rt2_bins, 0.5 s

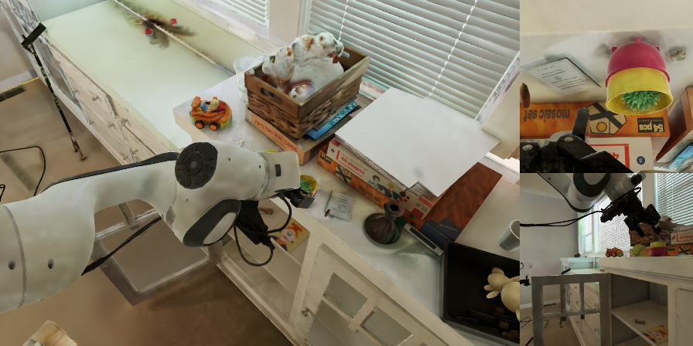R 641 -194 473, 67 -19 -72, 28 96 1, 80. Camera 204 -373 1081, 54 34 -77, 53 -85 0

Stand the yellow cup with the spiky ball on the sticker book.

0 148 123 108 128 128 128 21
